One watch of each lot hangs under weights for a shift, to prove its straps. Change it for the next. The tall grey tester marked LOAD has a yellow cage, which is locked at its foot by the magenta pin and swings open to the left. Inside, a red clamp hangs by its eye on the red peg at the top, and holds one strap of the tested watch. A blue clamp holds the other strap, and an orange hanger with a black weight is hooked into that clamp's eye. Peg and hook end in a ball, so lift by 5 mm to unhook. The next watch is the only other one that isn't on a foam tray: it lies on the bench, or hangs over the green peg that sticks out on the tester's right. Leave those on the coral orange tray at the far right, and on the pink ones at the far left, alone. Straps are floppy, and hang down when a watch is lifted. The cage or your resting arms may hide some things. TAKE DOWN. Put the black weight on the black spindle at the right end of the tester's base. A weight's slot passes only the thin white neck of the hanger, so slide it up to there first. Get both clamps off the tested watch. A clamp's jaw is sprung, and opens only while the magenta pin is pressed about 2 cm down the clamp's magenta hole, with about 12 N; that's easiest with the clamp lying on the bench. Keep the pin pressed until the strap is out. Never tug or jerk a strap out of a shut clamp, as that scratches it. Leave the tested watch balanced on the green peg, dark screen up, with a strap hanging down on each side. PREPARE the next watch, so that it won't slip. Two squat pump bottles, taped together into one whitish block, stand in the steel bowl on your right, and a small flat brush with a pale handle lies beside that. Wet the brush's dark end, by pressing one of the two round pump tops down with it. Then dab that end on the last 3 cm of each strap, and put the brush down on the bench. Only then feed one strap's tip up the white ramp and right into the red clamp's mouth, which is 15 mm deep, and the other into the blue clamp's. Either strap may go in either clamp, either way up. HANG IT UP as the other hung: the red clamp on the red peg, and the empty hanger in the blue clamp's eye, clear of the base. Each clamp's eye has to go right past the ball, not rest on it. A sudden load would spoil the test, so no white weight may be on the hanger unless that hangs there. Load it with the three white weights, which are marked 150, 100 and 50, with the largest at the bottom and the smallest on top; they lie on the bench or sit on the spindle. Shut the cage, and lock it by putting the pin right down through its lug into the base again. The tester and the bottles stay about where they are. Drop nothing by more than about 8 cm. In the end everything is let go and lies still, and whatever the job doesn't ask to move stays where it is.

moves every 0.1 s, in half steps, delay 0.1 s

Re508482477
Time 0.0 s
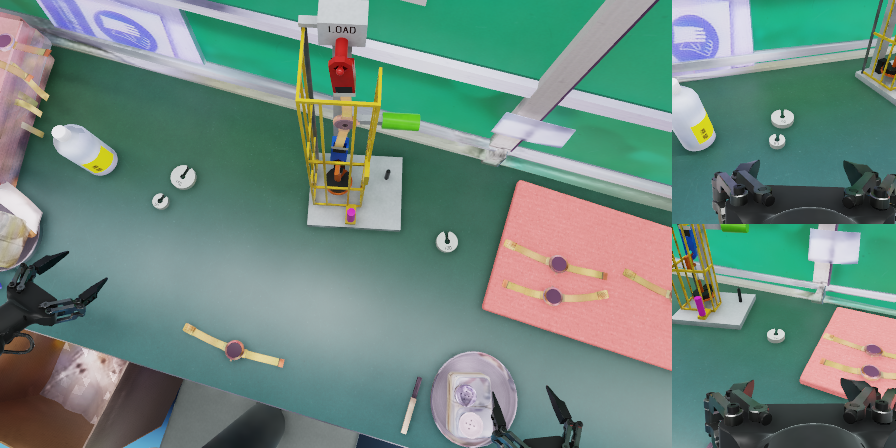C577 R576703230491558581599500510090e509687120 L392706279543559568585499447090e349662143

Re515462457
R497506497e521450447
R496506495e523446448
R496506495e524444450
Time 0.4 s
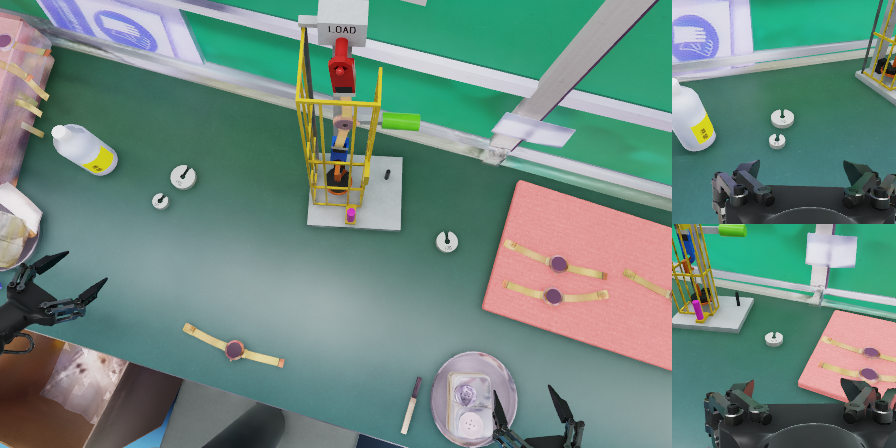C577 R576702231492557582600500509090e511681113 L392706279543559568585499447090e349662143

R496506495e527442453
R498504499e530434450
R498504499e532428452
R498504499e535422453
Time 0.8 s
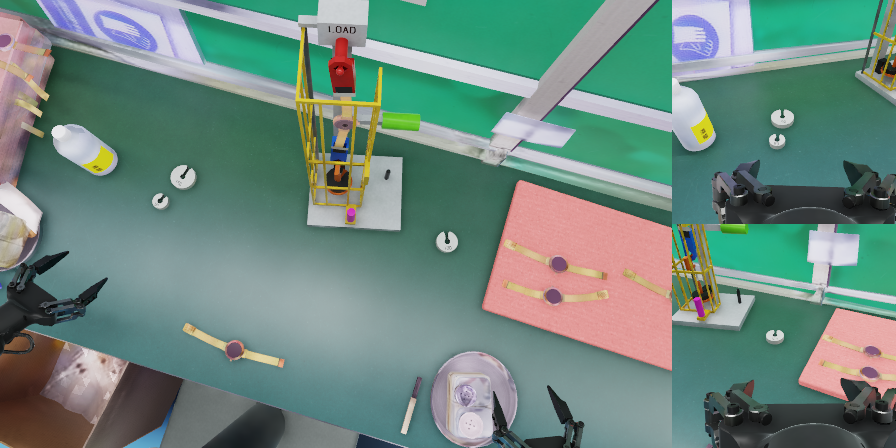C577 R576702230492557581599500510090e515673107 L392706279543559568585499447090e349662143

Re537416455
Re540414458
Re540412464
Re541412468
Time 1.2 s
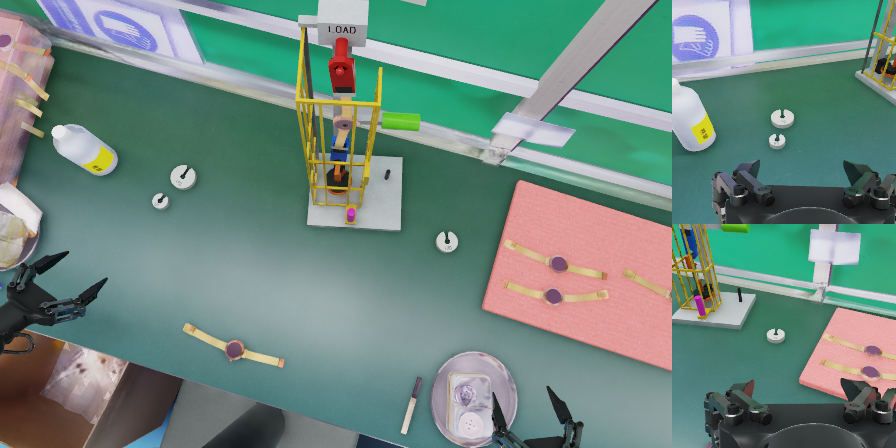C577 R576702230491558581599499511090e521660099 L392706279543559568585499447090e349662143

Re543410474
Re544408478
Re545408484
Re546408487
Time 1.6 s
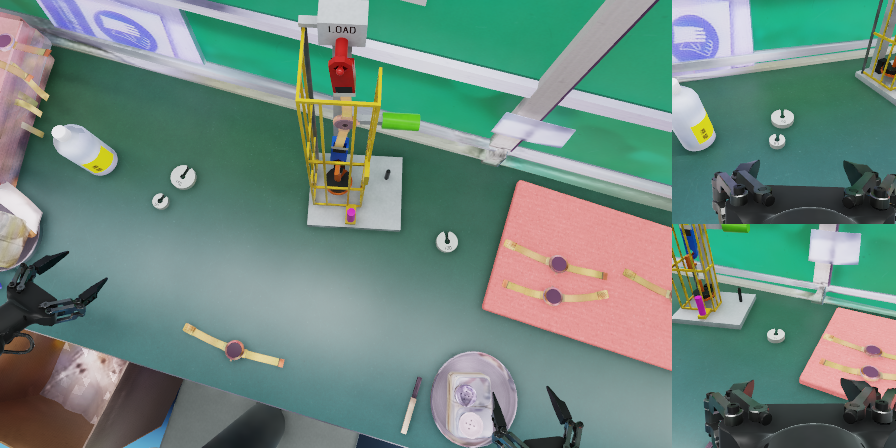C577 R576702230491558581599500511090e527647095 L392706279543559568585499447090e349662143

Re546406494
Re547406498
Re547408504
Re546408508
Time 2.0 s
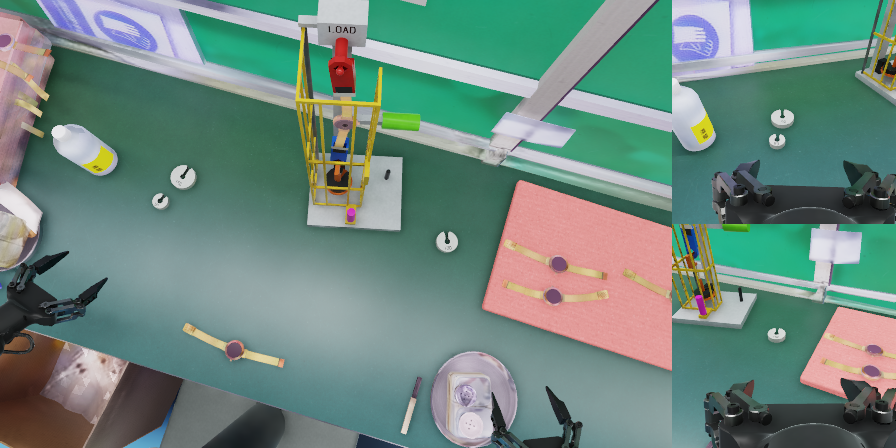C577 R576703230491558581599500511090e533633094 L392706279543559568585499447090e349662143

Re547408514
Re549408520
Re548410524
Re547414529
